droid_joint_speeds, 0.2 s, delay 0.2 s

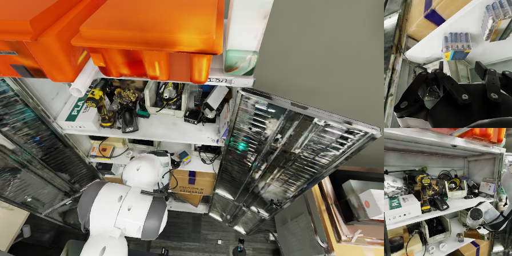R joints -13 38 12 -110 -107 148 130, 693 -53 105, 56 -42 -72, 62 78 2, 65. Camera 153 -236 1122, 61 10 -79, 17 -99 0

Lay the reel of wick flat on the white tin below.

[-0.10, -0.40, -0.01, -0.29, 0.25, 0.04, -0.13, 0.37]
